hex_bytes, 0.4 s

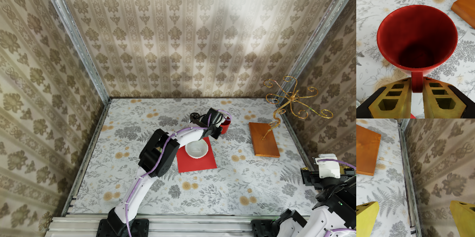R 548 625 248, 45 49 75, 84 -51 -17, 92. L 203 751 529, 51 72 48, 73 -6 -68, 11. Camera 811, -1 78 63, 100 1 0

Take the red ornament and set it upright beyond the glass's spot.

44AA4D54C625431D2E00278780686B7EF7FF7FAFEC
